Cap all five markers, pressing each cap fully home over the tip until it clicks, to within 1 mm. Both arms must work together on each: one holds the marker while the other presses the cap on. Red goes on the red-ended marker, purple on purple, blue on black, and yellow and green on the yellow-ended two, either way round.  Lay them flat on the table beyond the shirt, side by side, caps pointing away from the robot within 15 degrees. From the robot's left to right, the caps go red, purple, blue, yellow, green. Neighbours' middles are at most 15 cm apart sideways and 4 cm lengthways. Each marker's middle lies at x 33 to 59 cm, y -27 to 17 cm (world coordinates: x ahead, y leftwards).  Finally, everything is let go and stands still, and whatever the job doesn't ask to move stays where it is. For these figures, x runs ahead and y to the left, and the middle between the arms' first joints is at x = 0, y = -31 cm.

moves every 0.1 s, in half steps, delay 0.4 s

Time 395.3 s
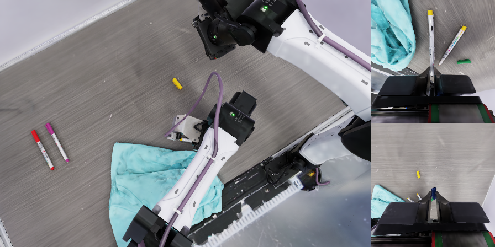C579 R516645325470586541584503555013 L524676266486599499522504598009

R420408476538472595490 L443456569560580471491
R420404474540468595490 L451460586574588474491
R422394472544464595490 L457466596585594485491
R427386468548462595490 L462466599592594495491
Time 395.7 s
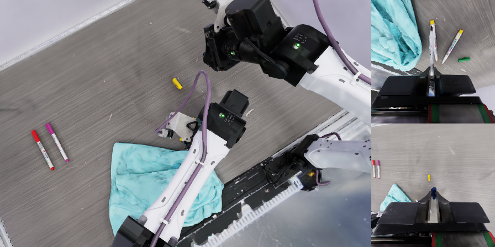C579 R512640318443567547576523560013 L517671264488599502532502595009

R435386465549462586490 L462460605599592506491
R445382462550462580490 L458452610606586516491
R451402466543468567490 L455444612612580527491
R455434467534474551490 L453438612617574537492
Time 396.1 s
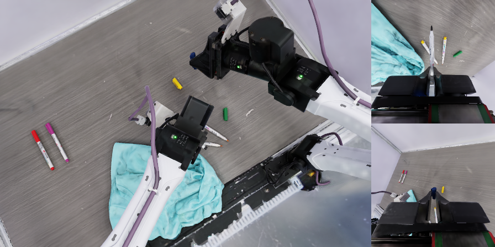C579 R503635314417534545556539573013 L506668269504596529561475575009

R457470469525482534490 L453430612622566549492
R457494467516488525490 L451420612627558556492
R468502472511492517490 L452414608621546561491
R478506480507496511490 L454406602617536561492
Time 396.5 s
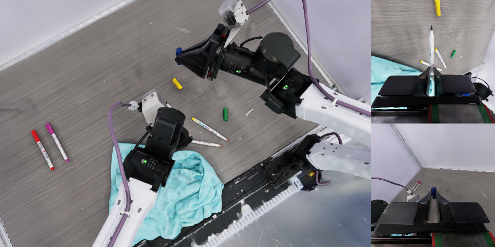C579 R495625312406499535532539586013 L498668277516579559584458534009

R491498489507500510490 L465404589600524548492
R499492492505502510490 L472418572581516540491
R501494492505502508490 L480442552554508526491
R503498492502500506490 L487458537535506517491
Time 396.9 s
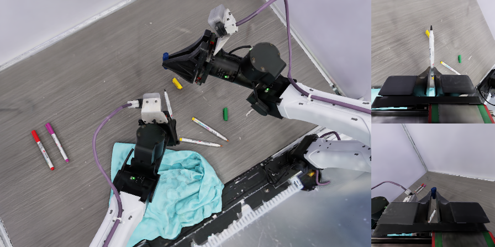C579 R488625309405489528522536591013 L490668286520552583596474493009

R501502492 L490468527525504510491
R501502492 L492480521519502507491
R501504492 L491486519514502505491
R502502494 L491490517512502503491
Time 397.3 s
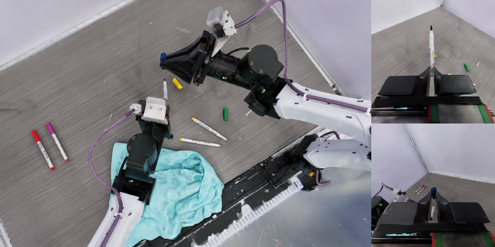C579 R487625309405486527521535591013 L487660293521527594598494480009

L493494515510502503491
L497494510508500501491
L502492506
L502492502
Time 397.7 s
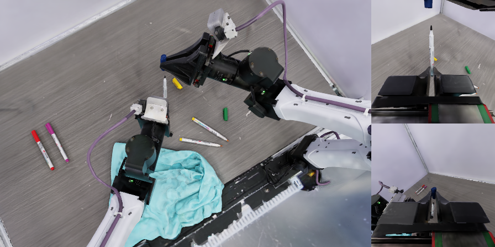C579 R487625308405485527520534592013 L486657295521522595598498478009

L502496500
hold
L502502498
L502504498
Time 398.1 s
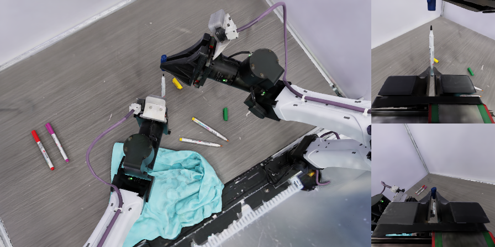C579 R487625308405484527520535592013 L485657296521519596598500478009

L502504498
hold
hold
L498504498
L498502498
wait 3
R498504498
R496506496
R496512494498500500490
R496516494
R498520496
R500518498
